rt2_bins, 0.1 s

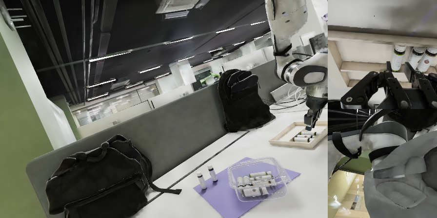R 434 -301 52, 41 -2 -91, 4 100 0, 28. Camera 48 597 431, 89 -46 -5, -44 -81 -37

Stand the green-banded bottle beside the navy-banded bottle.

0 129 128 124 128 128 128 133
